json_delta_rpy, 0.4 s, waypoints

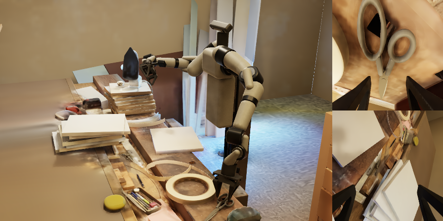R 304 -264 352, 18 81 -56, 50 42 76, 79. L 280 619 107, 22 15 -96, -63 78 -2, 44. Camera 905 1704 913, -32 -88 -34, -94 34 0

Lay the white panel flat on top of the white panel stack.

{"right": {"position": {"x": -6.7, "y": 10.7, "z": -45.6}, "rotation": {"roll": 15.1, "pitch": 12.4, "yaw": 3.7}}, "left": {"position": {"x": -32.4, "y": -77.3, "z": 31.1}, "rotation": {"roll": -16.8, "pitch": 4.3, "yaw": 20.4}, "grip": 0.50}}
